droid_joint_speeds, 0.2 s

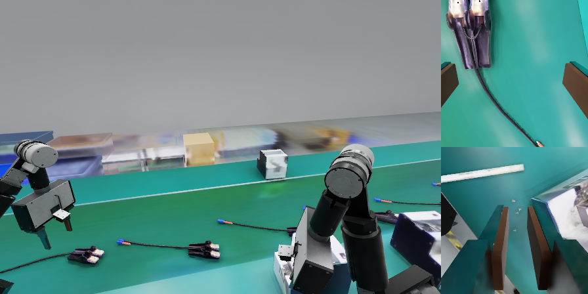R joints 160 -102 -107 -98 34 152 -20, 467 -160 174, 18 12 -98, 93 -34 13, 12. L joints -145 -71 115 -90 -44 132 68, 648 524 146, 0 0 -100, -99 17 0, 70. Torso joints 496. Base. Camera 117 -1 626, 94 1 -34, 0 -100 -2

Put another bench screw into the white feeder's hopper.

[-0.10, 0.15, -0.26, 0.16, 0.18, -0.24, -0.68, 0.85, 0.00, 0.00, 0.00, 0.00, 0.00, 0.00, 0.00, 0.06, 0.000, 0.000, 0.000, 0.00]
